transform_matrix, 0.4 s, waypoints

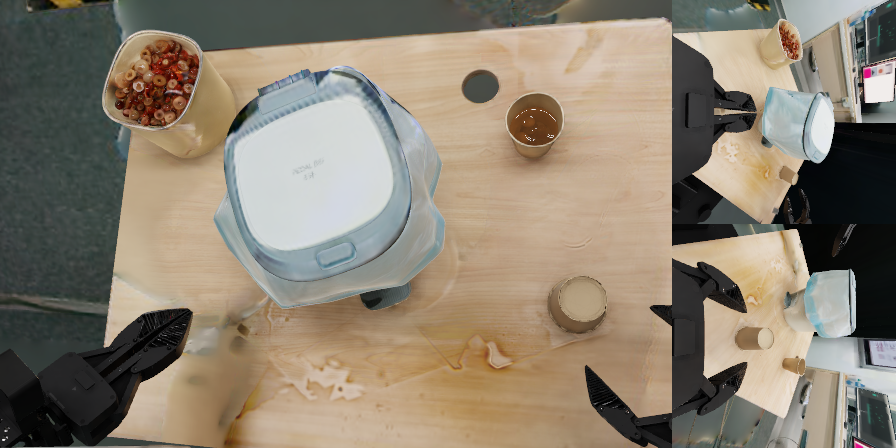R 200 -292 80, 61 61 -50, 71 -71 0, 92. L 189 182 194, 66 -46 -59, -57 -82 0, 0. Camera 154 -194 887, 20 27 -94, 6 -96 -27
right matrix: 0.355 0.706 0.613 0.200 0.355 -0.709 0.610 -0.292 0.865 0.001 -0.502 0.080; gripper: 0.092
left matrix: 0.482 -0.571 0.664 0.189 -0.335 -0.821 -0.463 0.182 0.810 0.001 -0.587 0.194; gripper: 0.000

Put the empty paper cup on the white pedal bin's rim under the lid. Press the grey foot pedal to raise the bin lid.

right matrix: 0.356 0.705 0.613 0.223 0.353 -0.709 0.610 -0.274 0.865 -0.001 -0.501 0.060
left matrix: 0.521 -0.497 0.694 0.178 -0.299 -0.868 -0.397 0.096 0.799 0.000 -0.601 0.077
